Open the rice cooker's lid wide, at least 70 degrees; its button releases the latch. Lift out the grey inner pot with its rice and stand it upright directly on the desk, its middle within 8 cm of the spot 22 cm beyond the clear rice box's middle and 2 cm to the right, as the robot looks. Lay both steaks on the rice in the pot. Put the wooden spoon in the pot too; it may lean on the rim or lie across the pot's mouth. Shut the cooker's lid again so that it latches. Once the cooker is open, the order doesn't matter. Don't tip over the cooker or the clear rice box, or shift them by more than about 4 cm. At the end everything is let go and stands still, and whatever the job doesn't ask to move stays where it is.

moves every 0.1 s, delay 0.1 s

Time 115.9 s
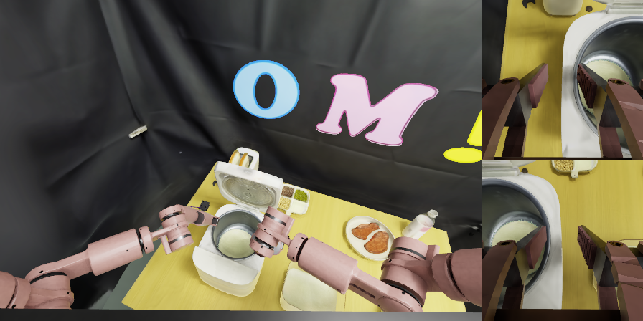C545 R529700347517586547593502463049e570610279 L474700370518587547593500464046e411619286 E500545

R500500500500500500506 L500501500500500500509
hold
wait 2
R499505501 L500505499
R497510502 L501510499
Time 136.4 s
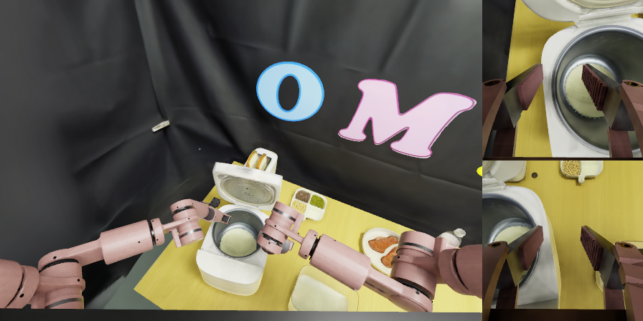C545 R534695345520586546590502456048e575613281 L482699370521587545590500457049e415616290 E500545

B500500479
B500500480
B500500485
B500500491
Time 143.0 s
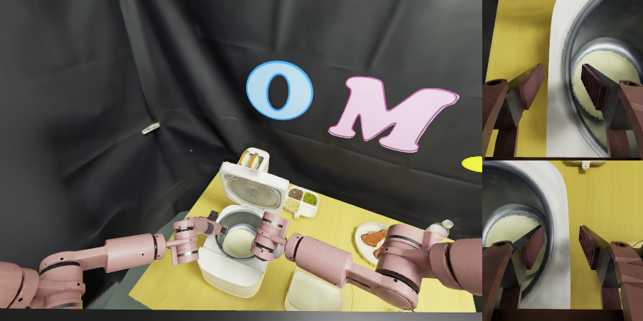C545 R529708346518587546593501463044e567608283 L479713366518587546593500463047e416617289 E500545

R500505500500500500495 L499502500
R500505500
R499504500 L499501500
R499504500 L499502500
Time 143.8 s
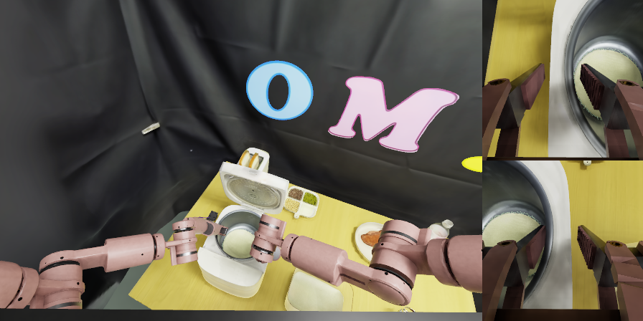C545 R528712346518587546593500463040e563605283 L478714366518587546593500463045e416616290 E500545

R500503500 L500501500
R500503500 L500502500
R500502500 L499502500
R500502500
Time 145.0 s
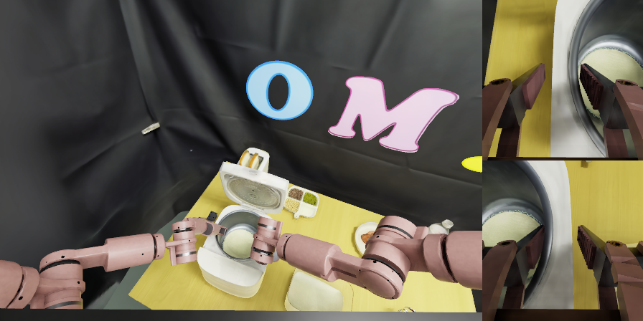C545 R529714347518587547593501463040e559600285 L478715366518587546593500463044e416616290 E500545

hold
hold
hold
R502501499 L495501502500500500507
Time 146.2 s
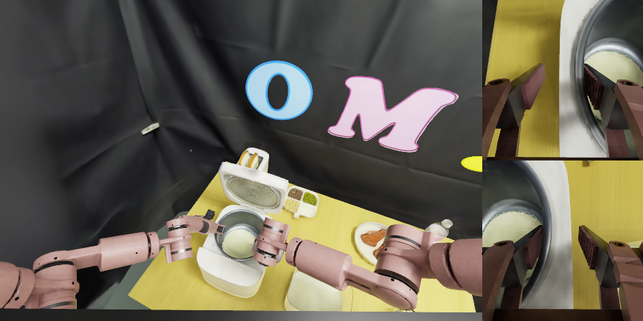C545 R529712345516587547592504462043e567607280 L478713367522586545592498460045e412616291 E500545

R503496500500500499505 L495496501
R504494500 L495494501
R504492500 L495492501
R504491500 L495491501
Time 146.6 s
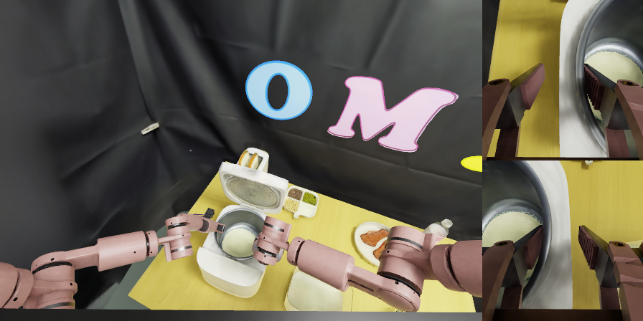C545 R529709345516587547592504461043e568608280 L478710367522586545592498460045e411617291 E500545

R504491500 L495491502
R504491501 L495492501
R504491501 L495492501
R502491501500500499490 L495492502
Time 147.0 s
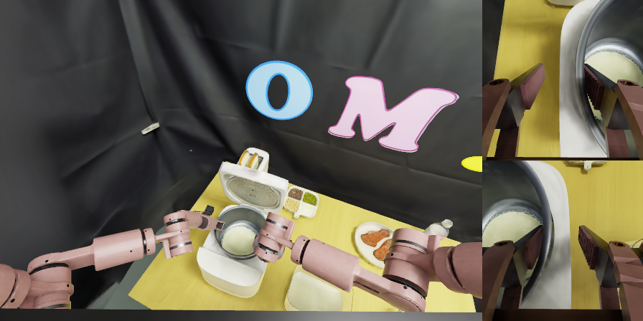C545 R529705344516587547592504461043e571610279 L478706367522586545592497460045e409617290 E500545

R501490501 L495491502
R500491502500500499478 L495492502
R499492502500500499480 L495494502
R499495502500500499478 L495497502
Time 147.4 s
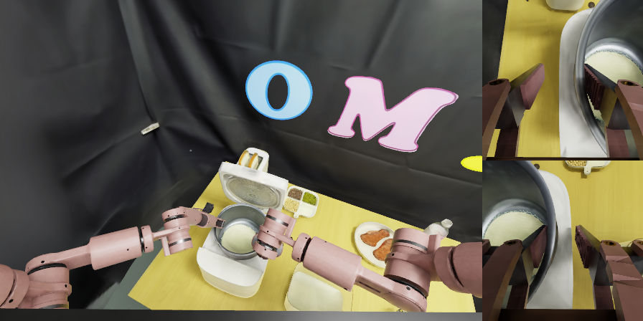C545 R528700345515587547592505461031e572610280 L478702367522586545592497460046e408618290 E500545

R501499502500499499485 L494501502
R500501502500499498484 L494502502
R500501502499500498487 L493501503 B500500505
R501500502500500499484 L494501502 B500500507
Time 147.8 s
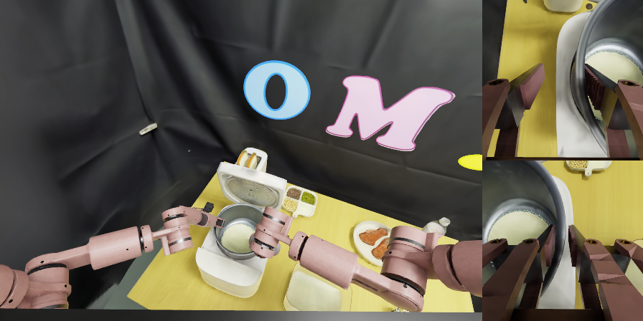C545 R526700345516587548593504462015e570609280 L478701367522586545592497460046e408618290 E500545

R503500501500500499488 L494502502 B500500508
R502501501500500499488 L500502500 B500500509
R500501502500500499488 L506501497 B500500510
R499501503 L509500496 B500500511
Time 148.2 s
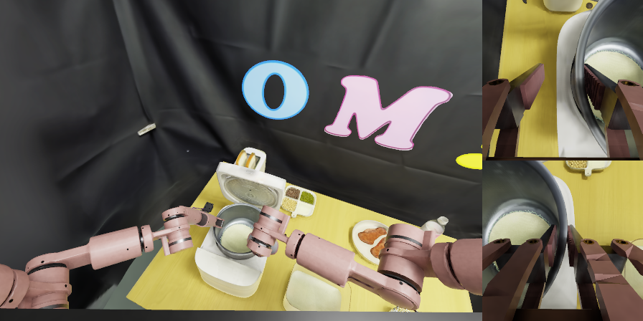C545 R525700346516587547592504462013e568608281 L478701367521587545592499460045e409618290 E500545

R497500503 L510499496 B500500512
R499500502501501501490 L507494498 B500500510
R500500502501501503490 L503489499 B500500506
R501501502501501503490 L501487500
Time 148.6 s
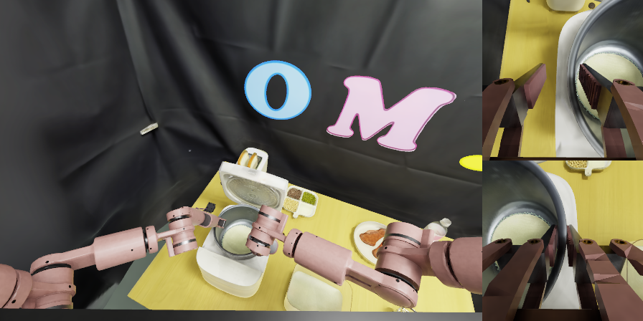C545 R525700346517587547592504461011e567607281 L479700366519587546593500462042e411617290 E500545

R502501502502502503490 L501488500
R501500502502502504490 L500488500
R501500502502501504490 L500488500
R501500502502501503490 L500488500
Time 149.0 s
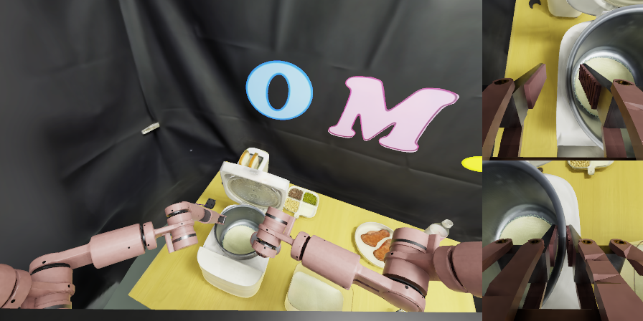C545 R526700347513586549591510459011e572610280 L479694367519587546592499462042e410617290 E500545

R501500502502501503490 L501487500
R501500502502501504490 L500488501
R501501502501501504490 L499488502501501500500
R501501502501502503490e508503501 L497488503501502500500
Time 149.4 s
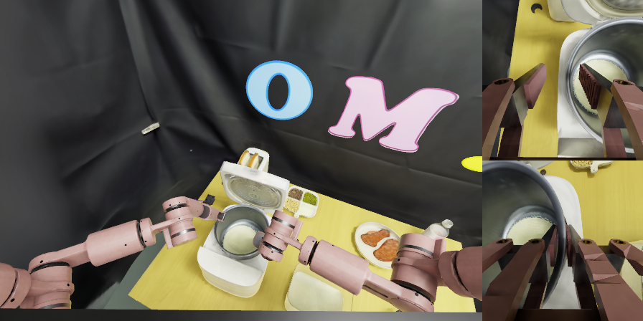C545 R525700347508586551589516458010e576613278 L479688367519587546592500462042e409617291 E500545

R501500502502502503490 L496489504501503499500
R501494503502501502490 L496491505502503499490
R501489503501501502490 L495492505502503500490
R501487503 L495493504501503500483
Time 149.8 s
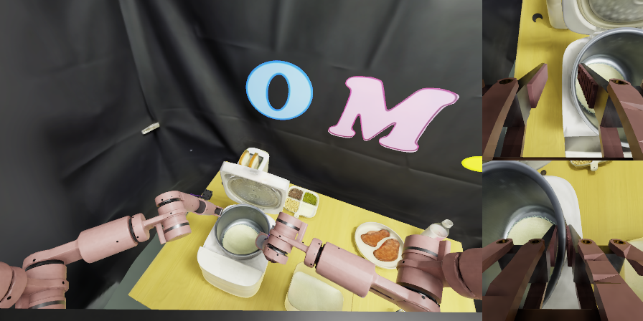C545 R526699346506585552588520456010e579615278 L478683369522585547591500458035e406617292 E500545

R501487503501501502490 L495493505501503499488
R500487503 L495493505502503499483
R501487502 L495493505502503499489e493501499
R501487502501501501490 L495493504501503499483
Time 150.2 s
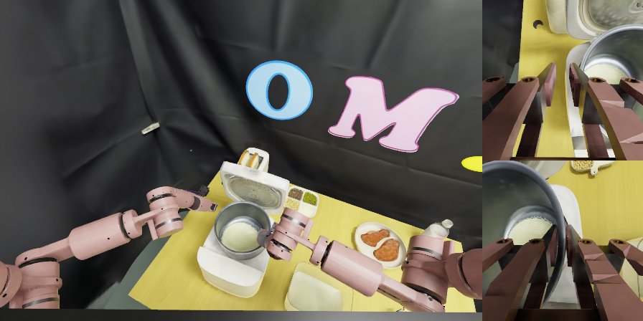C545 R526694346505585552587522457010e581616278 L476680371525584548589500453015e402617293 E500545

R500487502 L495493504501503499489
R500487502501501501490 L495492505502503500500
R500487502 L495492505501503500500
R500486501 L495492505501503499500
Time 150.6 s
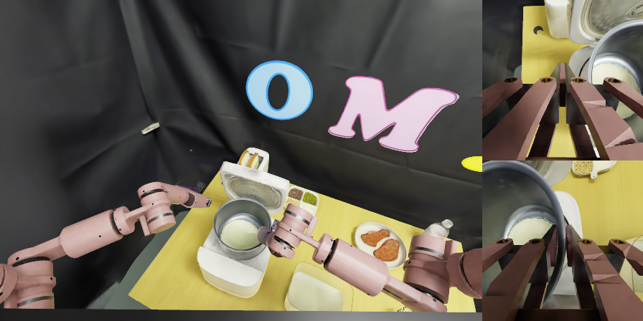C545 R525689345504585553587523456010e582616278 L474677372529583548586500449000e398617294 E500545

R500486502 L495492506502503499500
R500487502 L495493505502503499500
R500487501e499502496 L495492505501503499500
R501487501e499502495 L495492505501503500500
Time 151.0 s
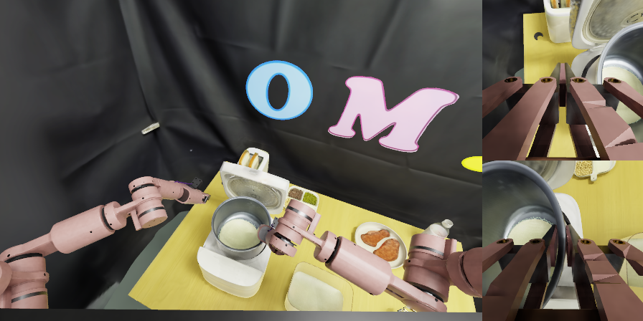C545 R525684344503585552587523457010e582616278 L472673374532581548584499445000e394616295 E500545

R500487501 L495492505502503500500
R500487501 L495493505502503499500
R500486501 L495493505501503499500
R500487502 L495493505501503500500
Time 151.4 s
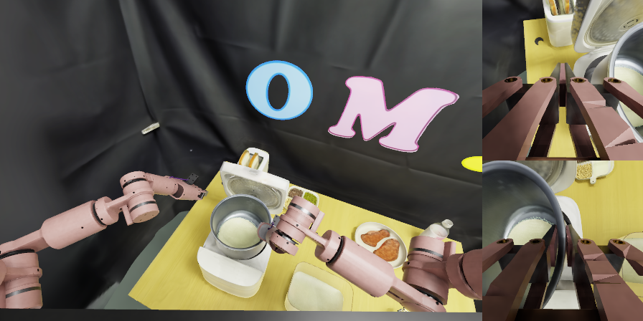C545 R524678343503585552587523457010e582616278 L470670376535580548581500442000e390615297 E500545

R500487502 L495492505502503499500
R501492502 L497495503
R501498503
R502499503
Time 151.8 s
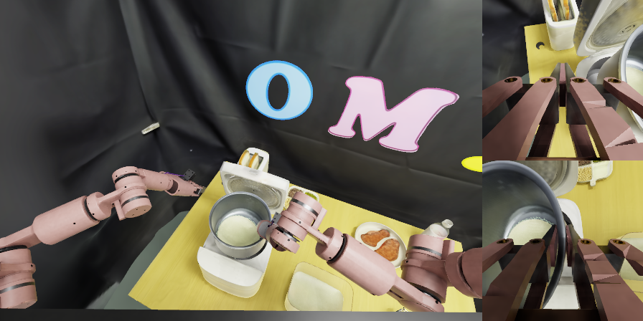C545 R524674342503585552587523457010e581615278 L469667378538579549579500439000e387614298 E500545

R502499504
R502499504
R502499503
R501499502
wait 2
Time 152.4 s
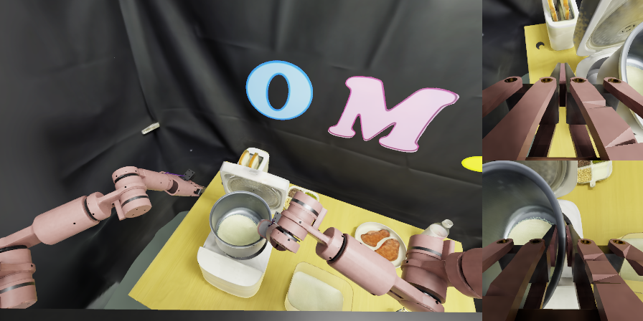C545 R524674343503585553587523457010e582615278 L469667378538579549579500439000e387614298 E500545

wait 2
R505501498 L502498504
R511501496 L504494509501502499500
R513501495 L505492511502503499500
R512501495501500499491 L504493510501502499500
R511501495 L505493510501503499500
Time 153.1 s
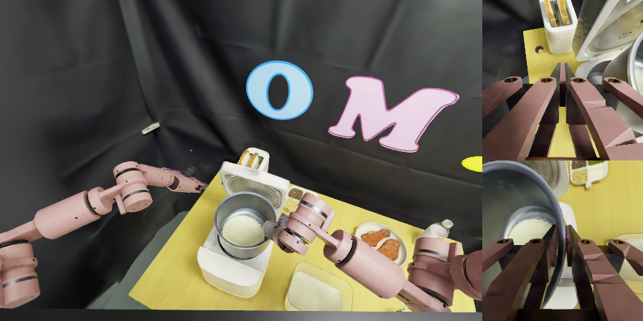C545 R528674341504585553587524456010e585617277 L471665381540578548577500437000e387612301 E500545

R512500495 L504493512501503499500
R513500495 L504493512501503499500
R512501496 L504493511501502499500
R512501496 L504493510501502499500
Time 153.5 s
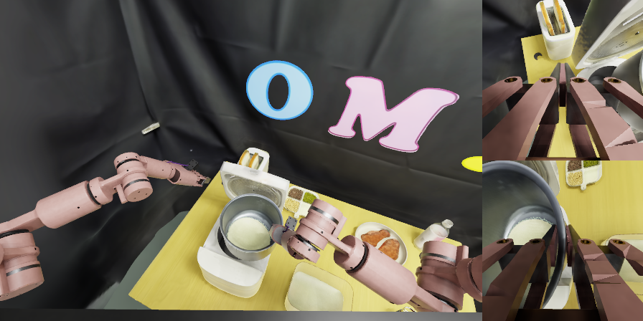C545 R533674339504584553587523456010e590619276 L473662386543577547574499433000e387609304 E500545

R513501495 L505492511502503499500
R513501495 L505492511502503499500
R512501495 L504493510
R512501496 L504493510501502499500
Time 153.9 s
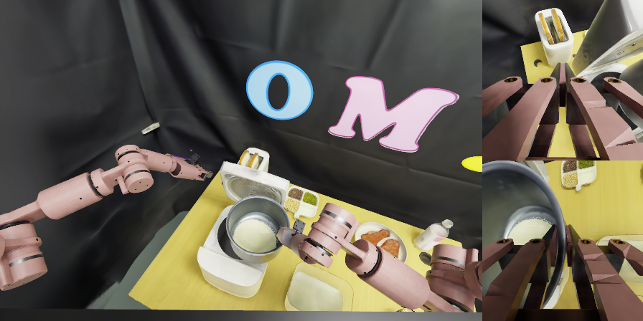C545 R538674336504584553587523457010e595620275 L475659390546575547572500430000e388606308 E500545

R513501495500499499491 L505492511501503498500
R513501495 L504493511501503499500
R513500495 L505492512502503499500
R513500496e511504491 L505493511502502499500
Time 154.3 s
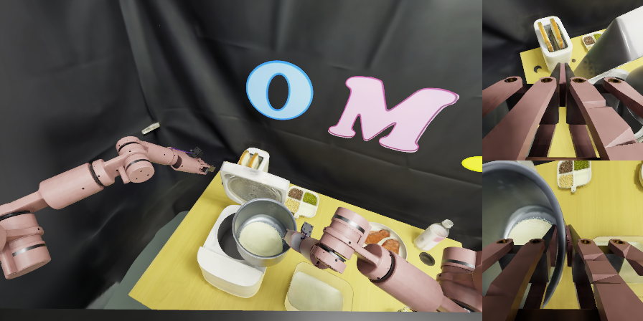C545 R543674334504584553588523457010e600621273 L477656394550573546568499427000e388602311 E500545

R511501496e510504491 L504494510501502499500
R511501495 L504493510501503499500
R512501496 L504492510
R513501496 L506492510501502499500
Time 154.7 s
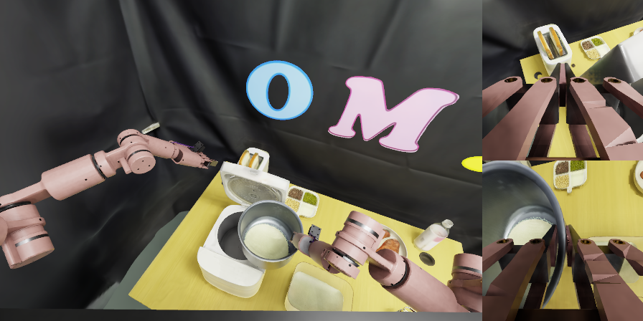C545 R548674332504584553588523458010e604622271 L479653399553572545566500425000e389599314 E500545

R513501496 L507493510501503498500
R513501498 L508494508501503499500
R513500498 L509493507501502499500
R514500498 L511494505501502499500
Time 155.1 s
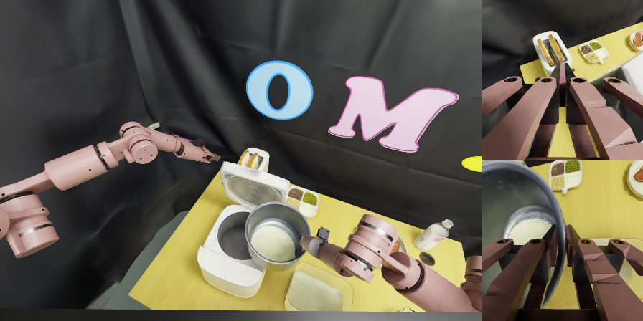C545 R554674331504584553588523458010e609622270 L482650402556570544563500422000e391595317 E500545

R513501499 L512495504
R513501499 L513496502501501499500
R513501500 L513496500
R514501501 L512498497500501500500
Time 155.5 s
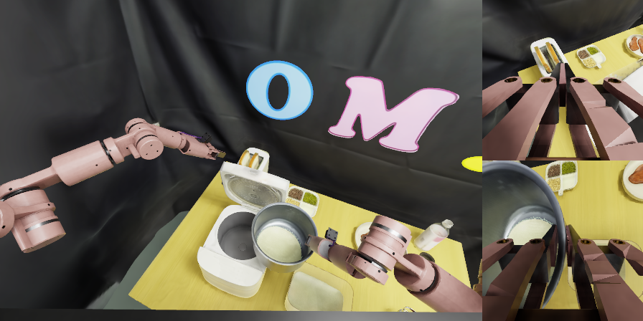C545 R559674330504585553588523458010e615622269 L487648404558569544561500421000e395594319 E500545

R513500501 L513499496
R513500501 L513500496
R513500502e512500495 L513500495
R513501503e512500495 L513500494
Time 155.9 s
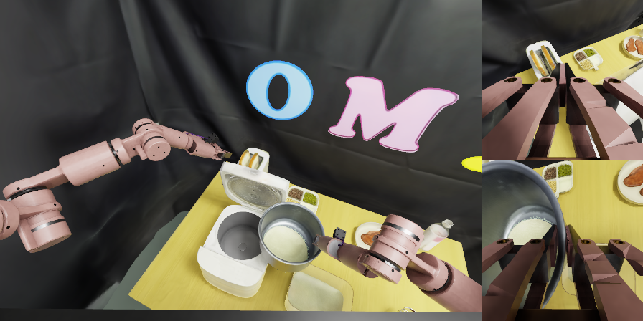C545 R564674330504585553588523458010e620621268 L493647402558569544560500420000e399594318 E500545

R514501503 L512500494
R514501504 L512501494
R513501504 L513501494
R513500504 L513501494
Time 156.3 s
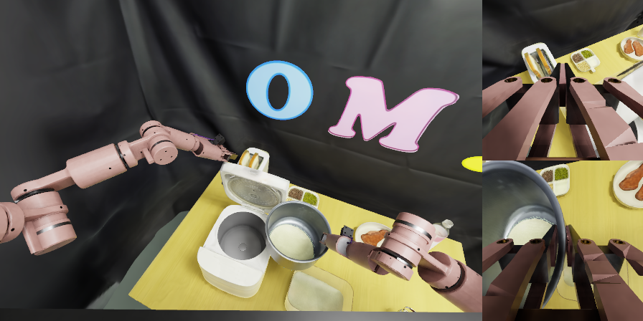C545 R570674331504585553588523457010e626620268 L498647399558568544560500420000e402594318 E500545

R513500505 L513501494
R514501505 L513500494
R512501504 L511500495e510505495
R512500504 L503501491e502510493
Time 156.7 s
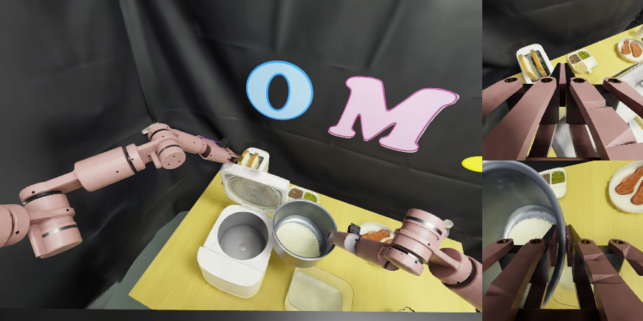C545 R575674333504585553588523457010e631618268 L504647397558569544560500420000e405595317 E500545

R512500504 L497502487
R513501504 L494504487
R513501504 L495504488
R513501505 L496503488500501500500
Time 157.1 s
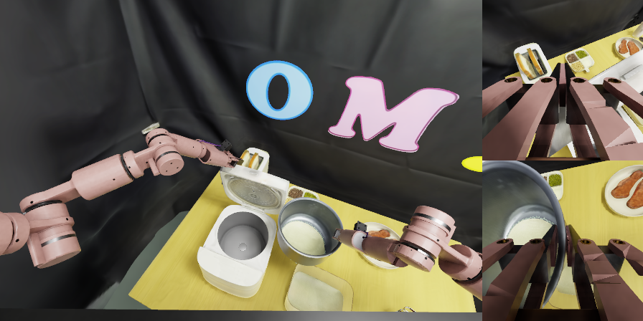C545 R580674335504585553588523458010e636616268 L503647392558568544560500420000e404599314 E500545

R513502505 L495503487
R512503504 L495504487500501500500
R513503504 L495505487500502500500
R513503504 L495505488500502501500
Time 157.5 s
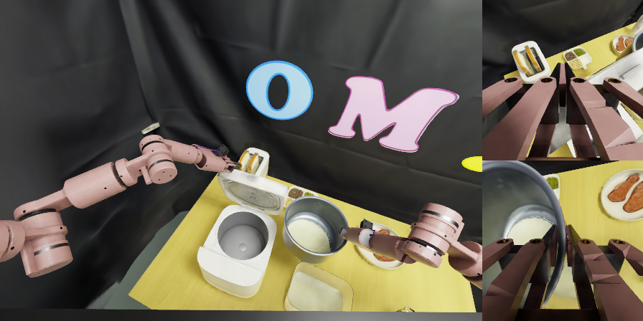C545 R585675336504585553588523458010e641613268 L501647387559568543559500419000e401602311 E500545

R512504504 L494505488499502501500
R512505504 L494506487499502501500
R512505504 L495506487500502501500
R513505504 L495506487500503501500
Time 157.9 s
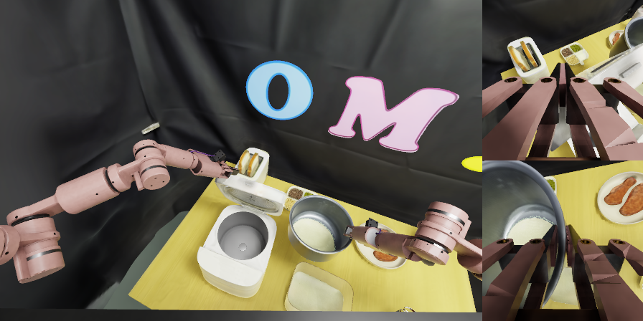C545 R590676338504585553588523458010e646611268 L499649382560569541556500417000e397604310 E500545

R512505504 L495506488499504501500
R512506504 L495507488499504501500
R512506504 L495507488500504501500e493505495
R512506504 L494508488500504501500
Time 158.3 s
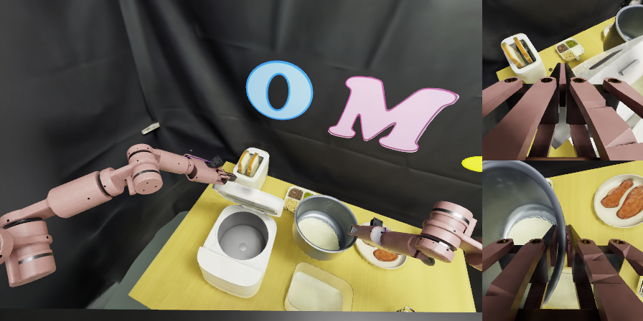C545 R595679340504585553588523457010e650608267 L497651377561570537551501414000e393606309 E500545

R512505504 L495507488499504501500
R512505503 L495507488499504502500
R512506504 L495508488500504502500
R512506504 L495508488500505501500
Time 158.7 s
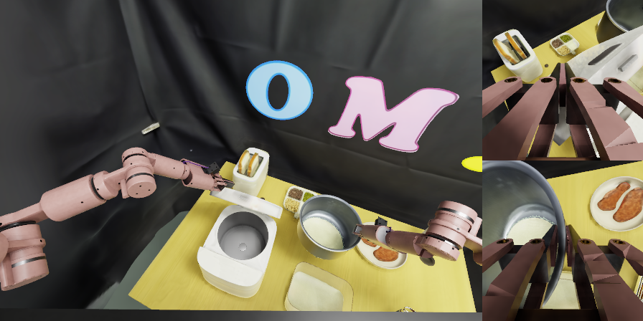C545 R600681341504585553587523457010e654605266 L494654372562571533546501411000e390606308 E500545

R512506504 L496508489499505501500
R512506504 L496508490499505502500
R512506503 L495508489500505502500
R512506503e505497495 L495508489500505501500
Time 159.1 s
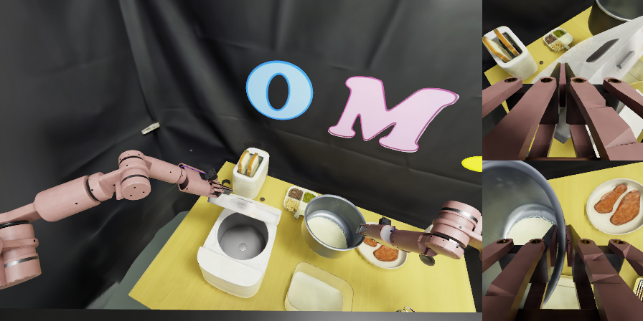C545 R605683343504585553587523457010e657603266 L493657367563573528539502408000e386606308 E500545

R512505504 L496509489499505501500
R512506503 L496509490499505502500
R511507504 L496509490500506502500
R510508503 L497510491500506501500
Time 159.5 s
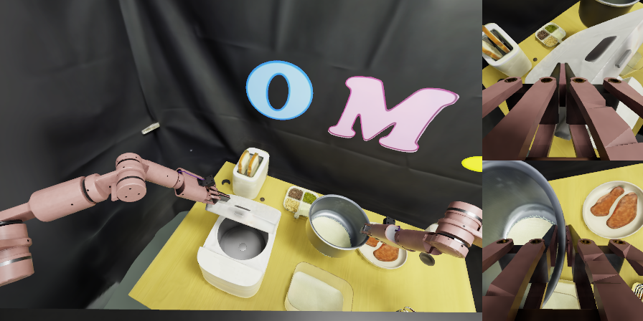C545 R610686345504585553587523457010e659601265 L491660362563574522531502405000e384605308 E500545

R510509503 L497510491499505501500
R509510503 L496510491500505502500
R507510502 L496510491500506502500
R506512501 L497511491499506502500
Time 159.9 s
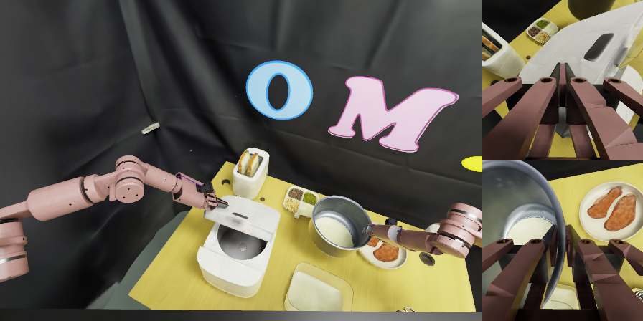C545 R614689346504585553587523457010e660600264 L489665358563576516522502403000e382604309 E500545

R505512501 L497511492499506502500
R504512501 L497511492500506501500
R502513501 L497511492500505501500e501502498
R501513500 L497511492499505502500
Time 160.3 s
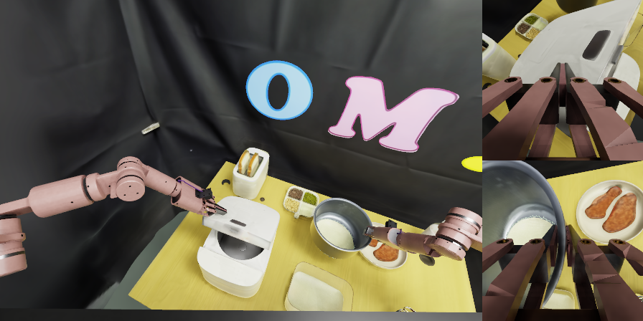C545 R616694347504584553587523457010e659601263 L488669354563577510513502401000e381603310 E500545

R501514500 L497512492499505502500
R501514500 L498512494500506502500
R500513499 L498512493500506501500
R499513500 L498512494499505501500
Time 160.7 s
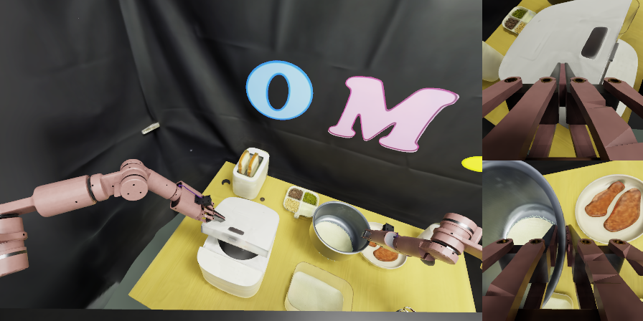C545 R616700347504584553587523457010e657604262 L487674351561579504504502400000e382602311 E500545

R500513500e492510493 L498513494499505502500
R500513500e492509493 L498513494499506502500
R500515499 L498513494499506502500
R500514500 L499512495500505501500e509504498
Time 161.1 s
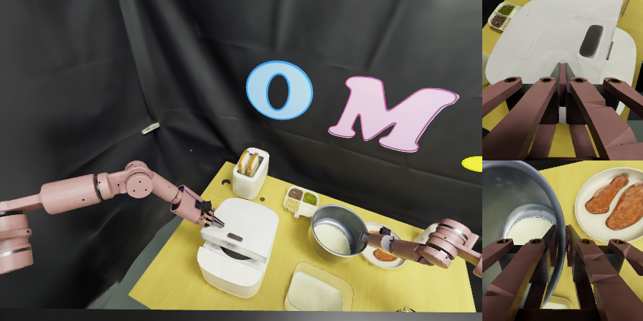C545 R616705347504584553587523457010e654607260 L486680348559581498495501400000e384602312 E500545

R500512500 L499512495500505501500e509505498
R500507500 L500507497
R500507500 L500506498500502501500
R500509500 L499509497500503501500
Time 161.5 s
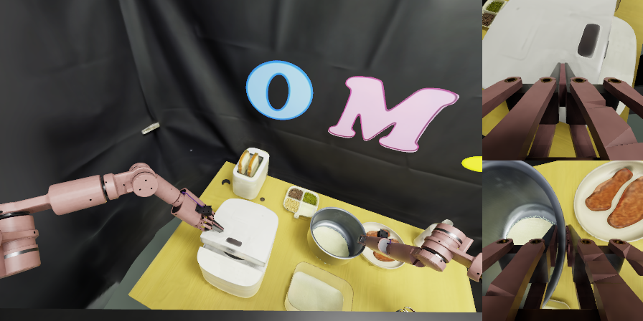C545 R616710347504584553587523457010e652609259 L485684346558581494489500401000e387603311 E500545

R500508500 L499508498
R500507500 L500508498
R500508500 L499508498500501500500
R500507500 L499507498
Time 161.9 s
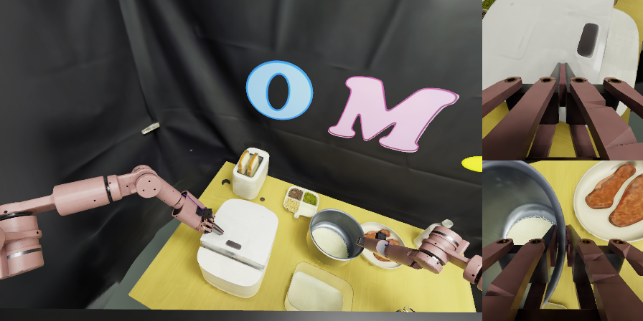C545 R616713347504584553587523457010e650610259 L485687346557582493487500401000e389603311 E500545

R499506500 L500507498
R499506500 L500507498
R500505500 L499506499
R500505500 L499505499
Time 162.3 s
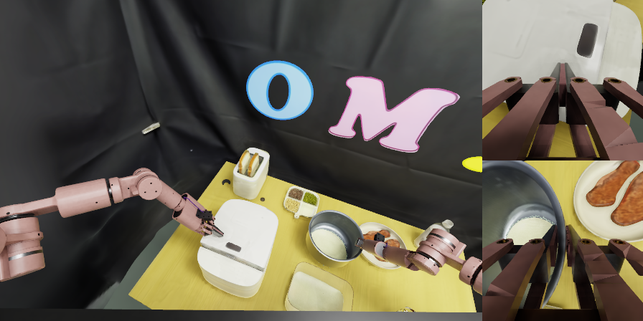C545 R616716347504584553587523457010e649611259 L485689345557582492486500401000e389604311 E500545

R500504500 L500505498
R500504500 L500505499
R500504501 L500504499
R500503501 L499503499
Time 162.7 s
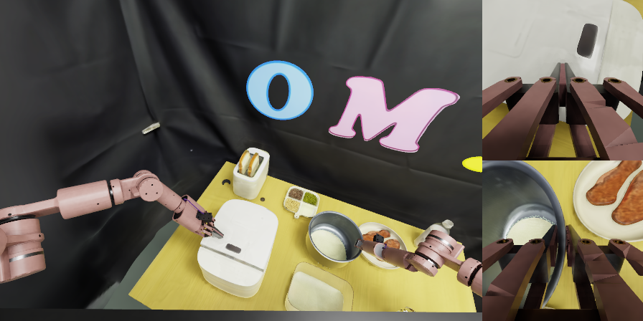C545 R616717347504584553587523457010e648612259 L485691345557582492486500401000e390604310 E500545

R500502500 L499503499
R500502500 L500504499
R500503500 L500504499
R500503500 L500503499
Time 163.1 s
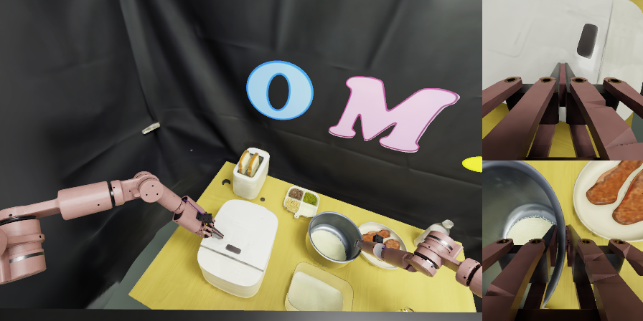C545 R616718347504584553587523457010e647612259 L485692344557582492486500401000e390604310 E500545

R500502500 L500503499
R500502500 L500503499
R500503500 L499503499
R500503501 L499504499
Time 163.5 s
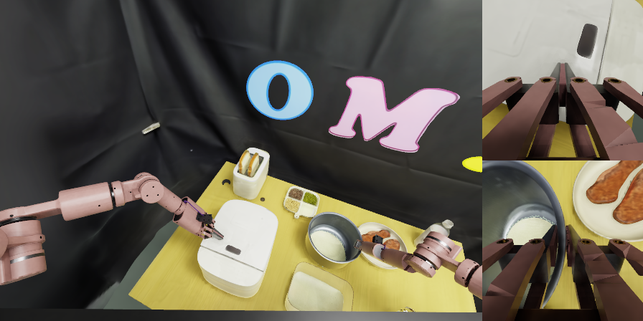C545 R616719347504584553587523457010e647612259 L484693344557582492486500401000e390605310 E500545

R500503501 L500504499
R500502500 L500503499
R500502500 L500503500
R500502500 L500503499
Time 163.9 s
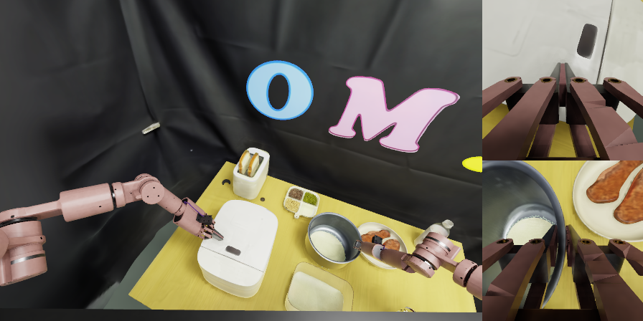C545 R616720347504584553587523457010e646613259 L484694344557582492486500401000e391605309 E500545

L500502499
hold
hold
L499502499
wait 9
